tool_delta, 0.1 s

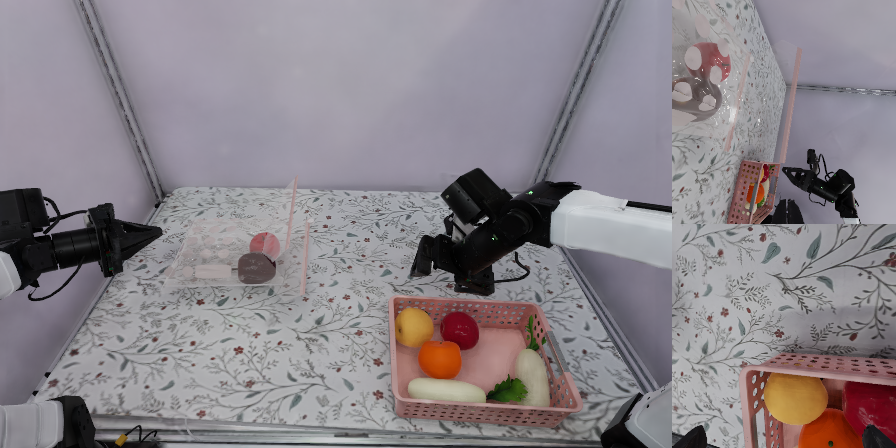R 179 513 450, -32 90 31, 93 36 -9, 87. L -327 429 490, 76 25 60, 18 -97 17, 0. Camera 668, -1 64 76, 100 1 0

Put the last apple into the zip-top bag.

R484533490487506497501 L500500500
